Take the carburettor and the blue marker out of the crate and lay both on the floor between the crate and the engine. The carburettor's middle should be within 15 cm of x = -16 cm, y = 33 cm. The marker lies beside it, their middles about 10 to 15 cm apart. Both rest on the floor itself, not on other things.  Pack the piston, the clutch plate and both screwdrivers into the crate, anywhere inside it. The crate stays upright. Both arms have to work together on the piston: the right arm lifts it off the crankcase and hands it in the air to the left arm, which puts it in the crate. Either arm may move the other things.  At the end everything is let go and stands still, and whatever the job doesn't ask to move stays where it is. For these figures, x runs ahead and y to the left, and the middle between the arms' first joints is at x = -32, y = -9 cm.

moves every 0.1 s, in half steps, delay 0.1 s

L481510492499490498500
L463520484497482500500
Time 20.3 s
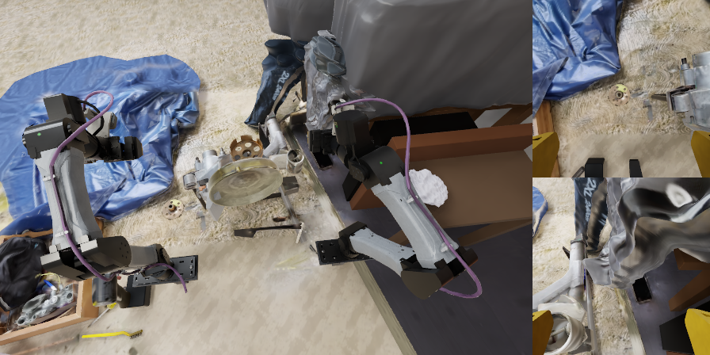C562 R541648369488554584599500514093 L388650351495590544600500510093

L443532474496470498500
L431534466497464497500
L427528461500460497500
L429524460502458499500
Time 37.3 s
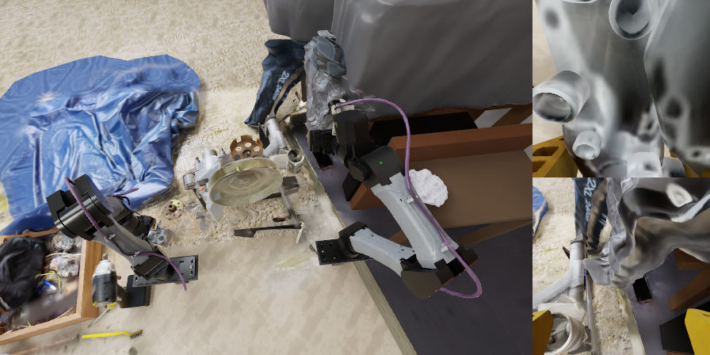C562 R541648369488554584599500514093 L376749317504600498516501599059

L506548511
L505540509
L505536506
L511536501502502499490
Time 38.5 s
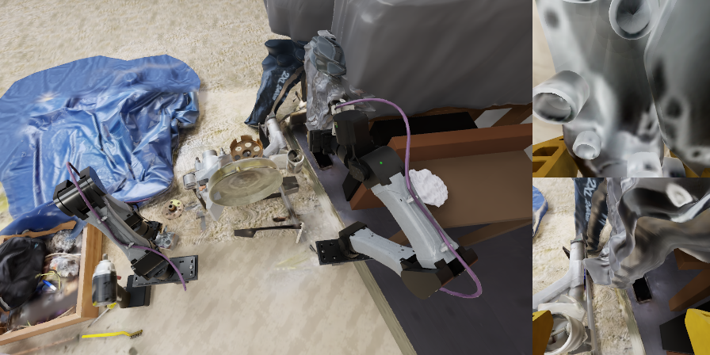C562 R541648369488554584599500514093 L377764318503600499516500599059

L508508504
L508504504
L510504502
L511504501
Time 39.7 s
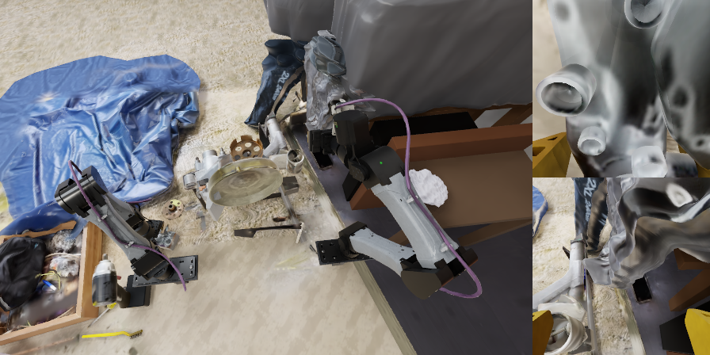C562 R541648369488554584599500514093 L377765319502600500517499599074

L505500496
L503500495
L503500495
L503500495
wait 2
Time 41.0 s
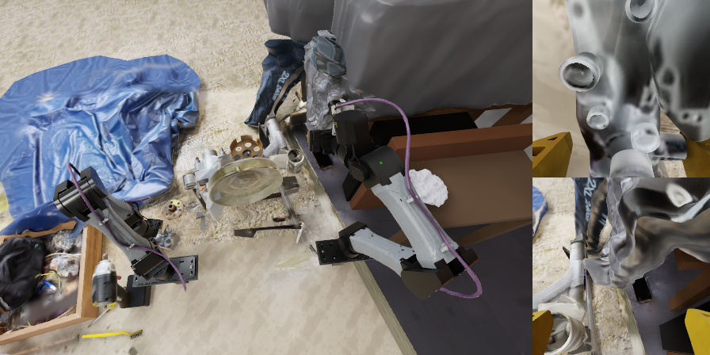C562 R541648369488554584599500514093 L376760319501600502516498599074

L508434535493484495500
L507458556493476495493
L505472569495470497493
L505480576496464498492
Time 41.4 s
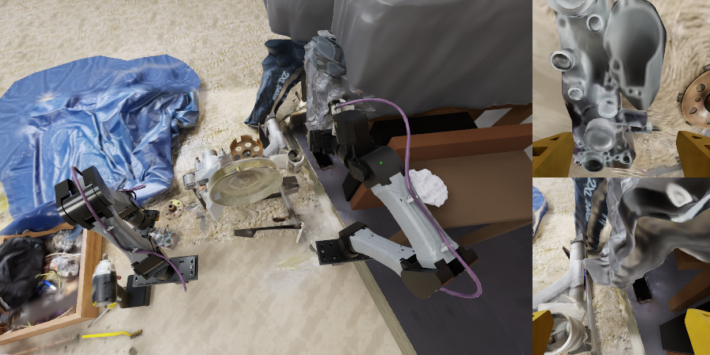C562 R541648369488554584599500514093 L377752327501600502511498599069

L511490574495462497495
L517494569493462495494
L520496566493462495500
L516494544495470497500
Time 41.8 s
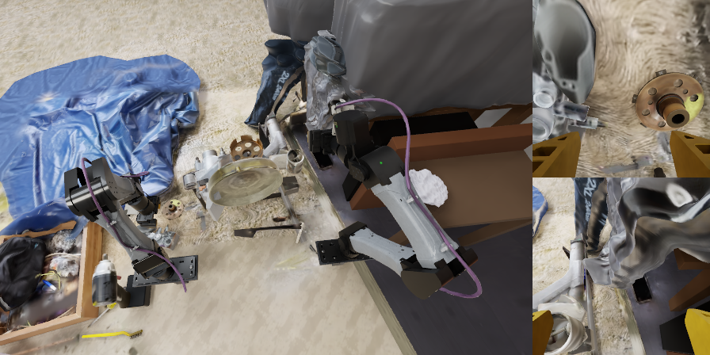C562 R541648369488554584599500514093 L378750340501600503497497600061

L516494539495474497495
L517494533493476498495
L518494537493478498500
L513494531496482498500
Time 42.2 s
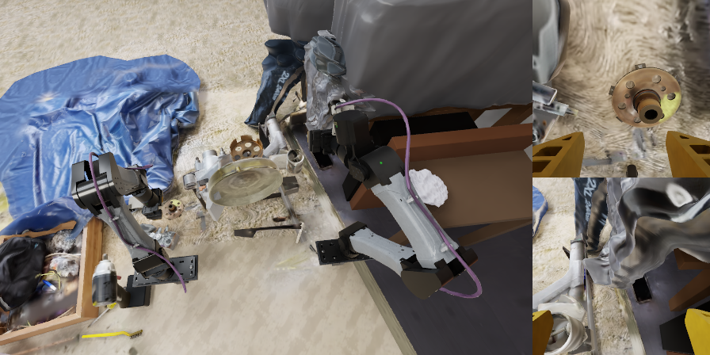C562 R541648369488554584599500514093 L381750348502600503486498599056

L511494522496484498500
L510496518494486499500
L511496520494488499500
L511494520494490499500
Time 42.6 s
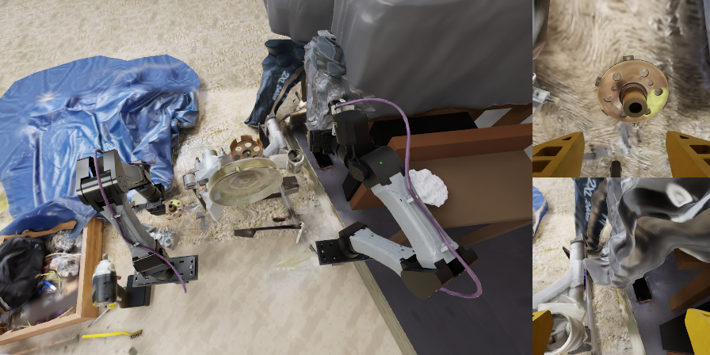C562 R541648369488554584599500514093 L383750352502600503479498598055

L508494516494490499500
L507494515494492499500
L507496515496492498500
L506496511496494498500
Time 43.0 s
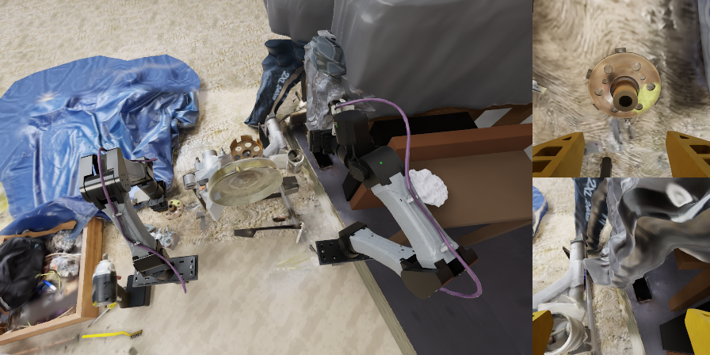C562 R541648369488554584599500514093 L384750355502600503475498597055

L504496505494496499500
L503494503
L501494502
L501494502
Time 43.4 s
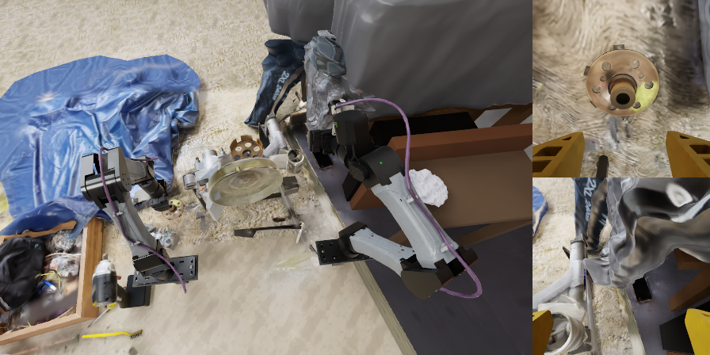C562 R541648369488554584599500514093 L384750356503600502474499596055

L501496502
hold
hold
hold
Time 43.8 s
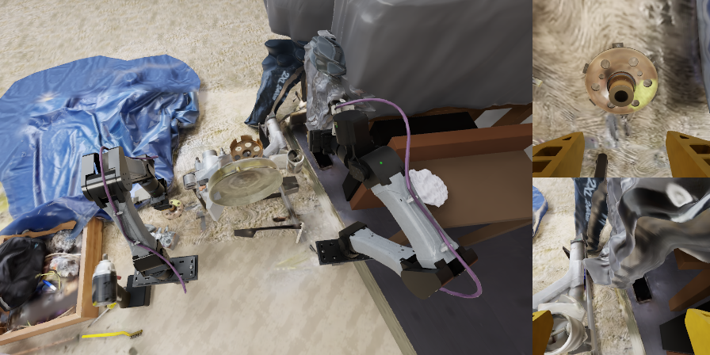C562 R541648369488554584599500514093 L385750356503600501473500596055

hold
hold
L496500501
L496500501
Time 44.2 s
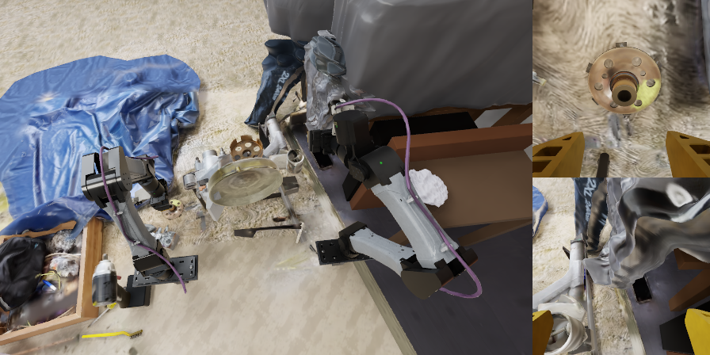C562 R541648369488554584599500514093 L385750356503600500473501596055

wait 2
L498514501
L500530500
L501550502
L502560509507500502500
L500562513508500504500
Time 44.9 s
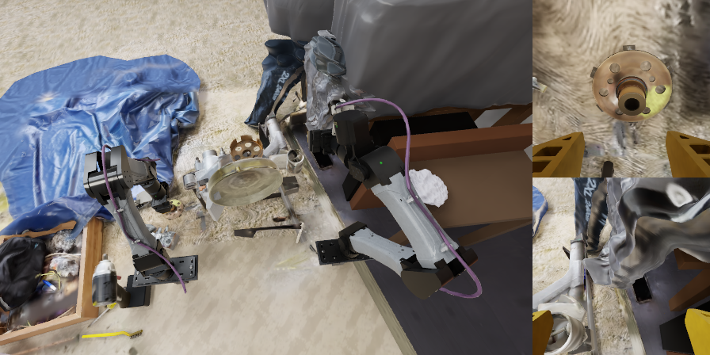C562 R541648369488554584599500514093 L385755354504600497473504596055

L499560514510500502500
L497558513510500502500
L497554513510500502500
L497542515510500502500
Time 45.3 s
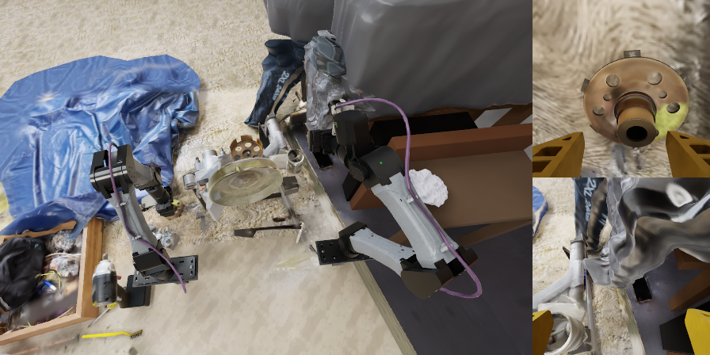C562 R541648369488554584599500514093 L386765354504600497473504596055

L497532518510500502500
L495518519510500502500
L494508521510500502500
L495502519508500504500
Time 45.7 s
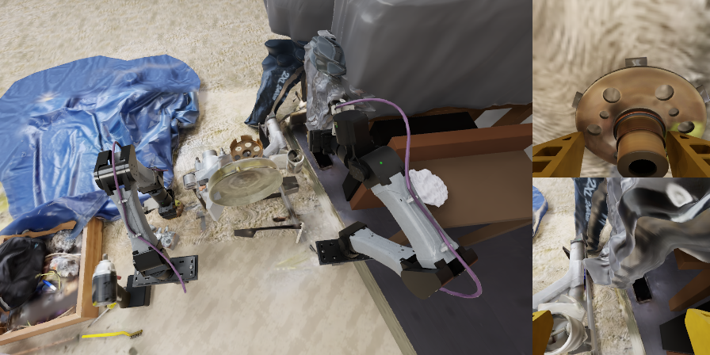C562 R541648369488554584599500514093 L386770353504600497473504596055

L496500517507500502500
L497500513507500502500
L498502510507500502500
L499502508
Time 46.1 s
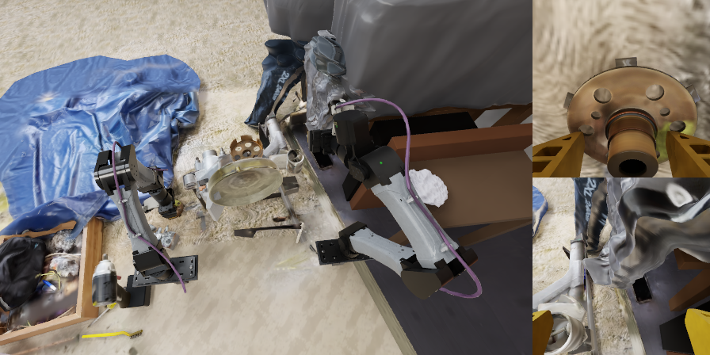C562 R541648369488554584599500514093 L385770355503600499474502596055

hold
L502502496500500500460
L502502493499500498460
L502502493497498500464
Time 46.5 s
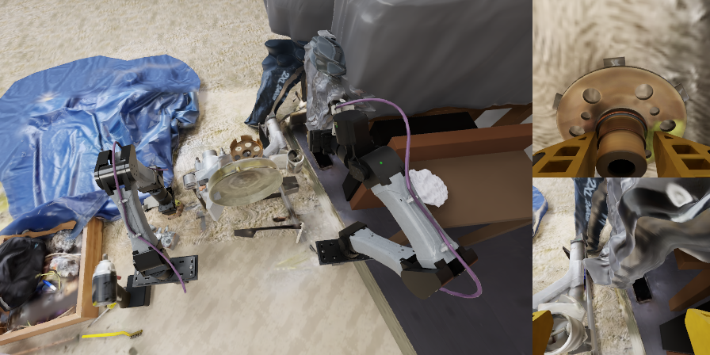C562 R541648369488554584599500514093 L385770356502600501474499596034

L502502493499498498470
L502500493499500498470
L502500493499500498470
L503486495
L503470495
L502448493
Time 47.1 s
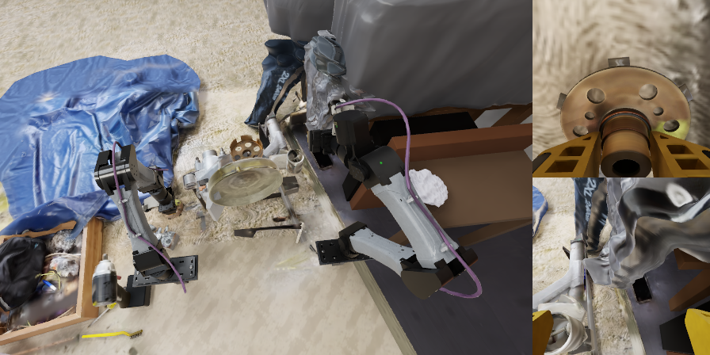C562 R541648369488554584599500514093 L385770356502600501473499596031

L502426496
L498410507
L491402518
L493426514
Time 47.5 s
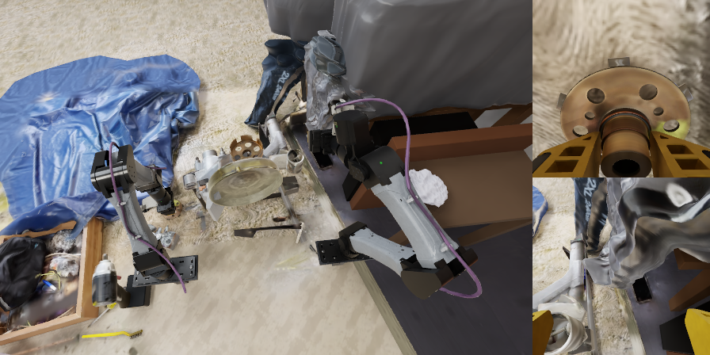C562 R541648369488554584599500514093 L386764354503600500473501596031

L497450505
L498468501
L500472503
L498472507
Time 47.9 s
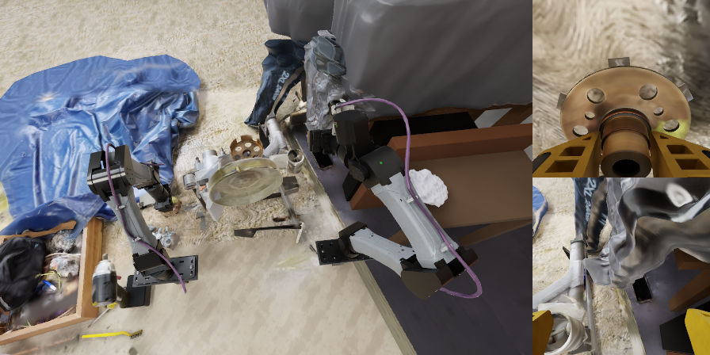C562 R541648369488554584599500514093 L386760355503600500473501596031

L498472510
L496472511
L496478514
L497486513
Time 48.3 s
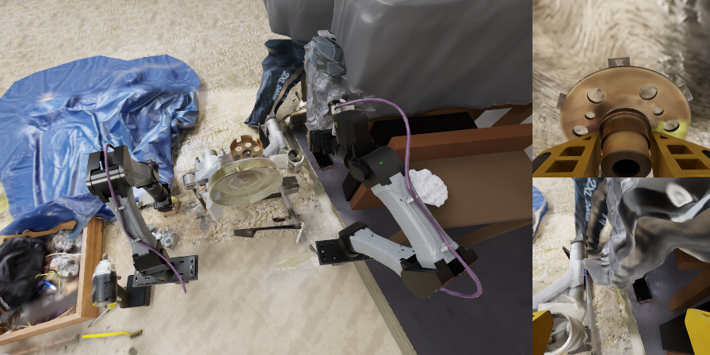C562 R541648369488554584599500514093 L386757354503600499473501596031

L499496508
L499498508
L498498510
L498498510
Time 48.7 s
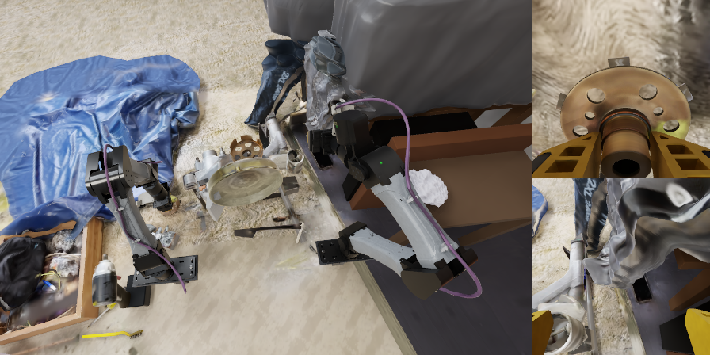C562 R541648369488554584599500514093 L386756355503600499473501596031

L499500506
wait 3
L496480498
L490458498
L478434495503500500490
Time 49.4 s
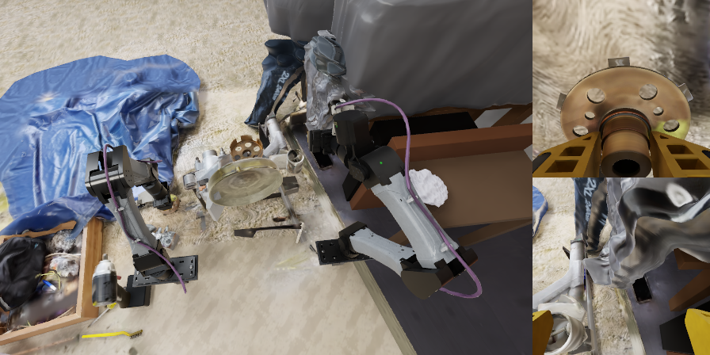C562 R541648369488554584599500514093 L385755356503600500473500596031

L467420494
L455422486503500503490
L452428480
L452434472498504501490
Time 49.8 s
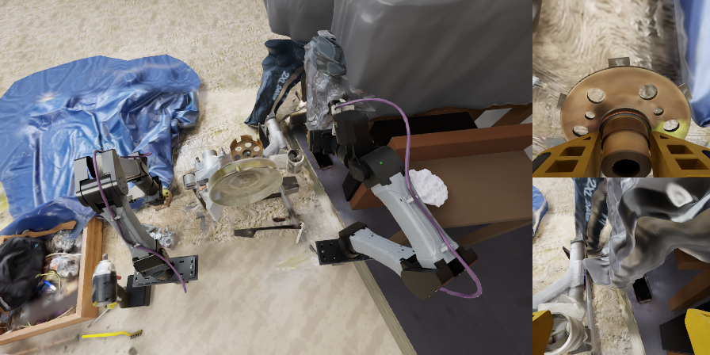C562 R541648369488554584599500514093 L380743356502600505472496596031

L447434471498504501490
L445434470500504503490
L444432473501506504490
L444434473501506504490
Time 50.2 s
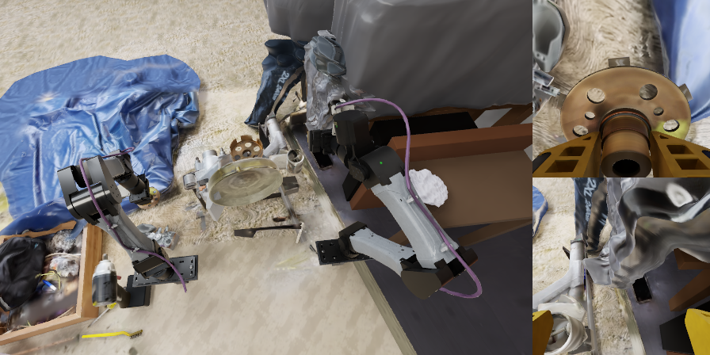C562 R541648369488554584599500514093 L372733353500600506472494596031

L443436472501506504490
L439438467500506503490
L440440464498506504490
L438442463498506504490
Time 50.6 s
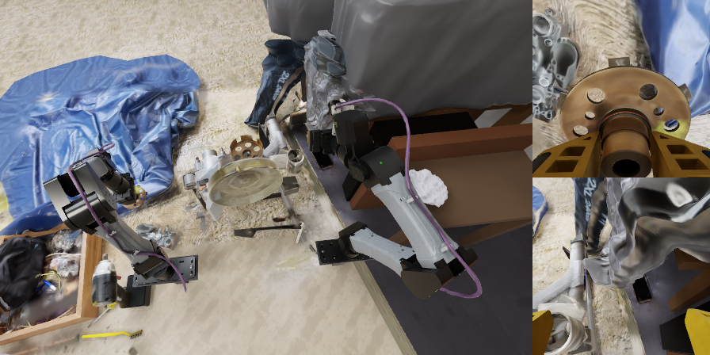C562 R541648369488554584599500514093 L362723349499600508472492596031

L440442461499508506490
L439446457499508506490
L438446455499506506490
L435452452499506506490
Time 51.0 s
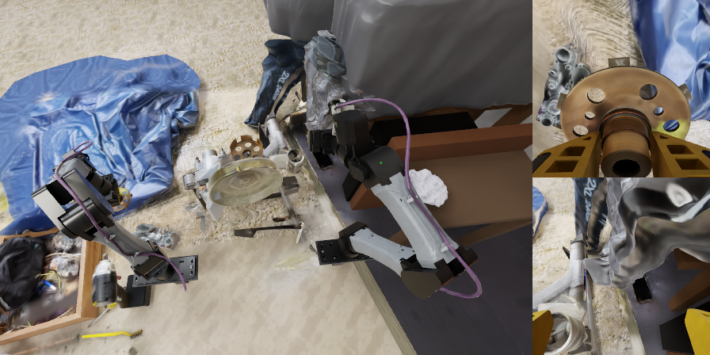C562 R541648369488554584599500514093 L353715343497600508473492596031

L435454452499506506490
L434460448499508506490
L436462447498508507490
L435468442498508507490
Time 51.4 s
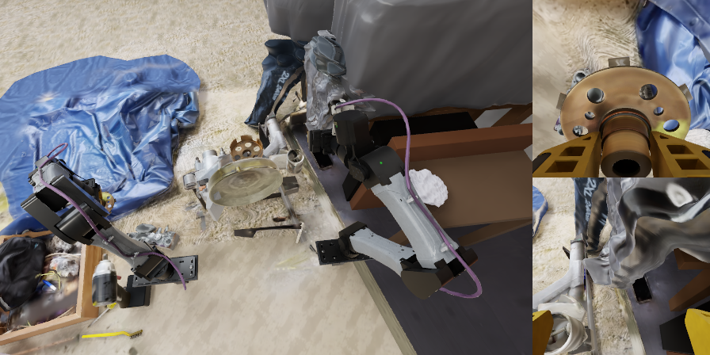C562 R541648369488554584599500514093 L342709335496600507473492596031

L436472441497508505490
L437482435497508505490
L438490434495508504490
L441502432496508501490
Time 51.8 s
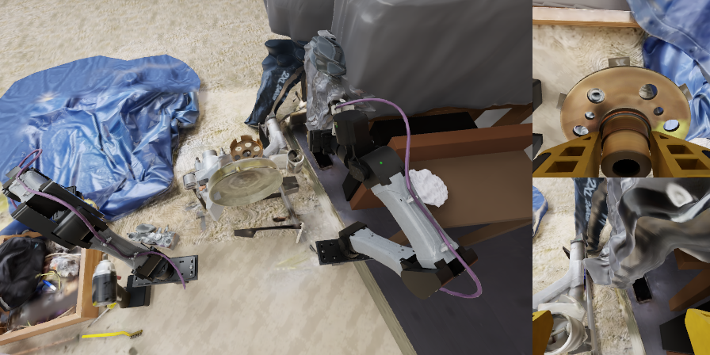C562 R541648369488554584599500514093 L333704325493599507473491596031

L441510432494508499490
L443522430494508499490
L446530428493508498490
L449536428495508497490
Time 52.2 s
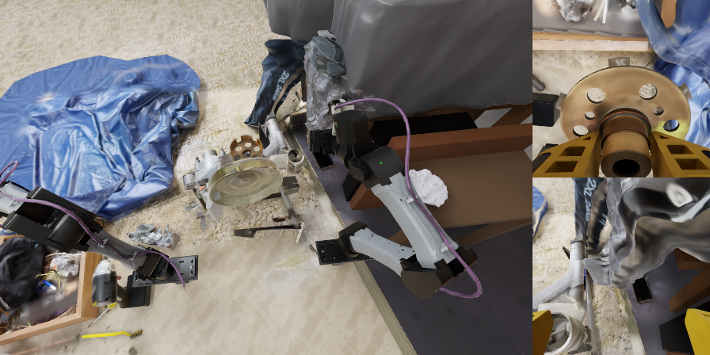C562 R541648369488554584599500514093 L325703313493600506474492596031

L446538428496506498490
L449542428496506498490
L450544430496506498490
L450548430496508501490
